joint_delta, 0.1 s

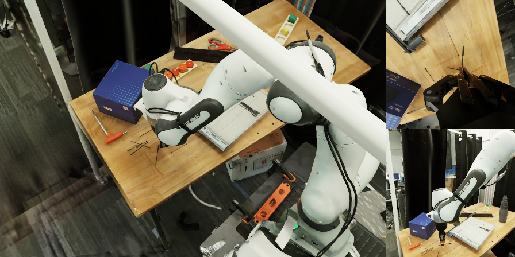R joints 1 21 18 -124 -10 144 -31, 533 185 86, -1 -2 -100, -83 56 0, 1. Camera -41 552 1234, 40 -36 -84, -67 -74 -1

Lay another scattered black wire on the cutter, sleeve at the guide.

R508464450459541522720499
